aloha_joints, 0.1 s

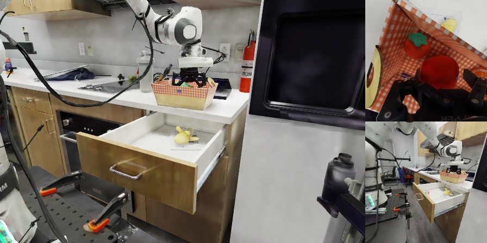R joints 7 34 -8 -89 11 130 -46, 728 19 50, 11 7 -99, -65 76 -2, 88. Camera -51 -435 244, 80 50 -34, 53 -85 2
[0.120, 0.600, -0.136, -1.558, 0.185, 2.268, -0.805, 1.00]

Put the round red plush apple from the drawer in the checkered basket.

[0.124, 0.521, -0.147, -1.545, 0.165, 2.177, -0.792, 1.00]
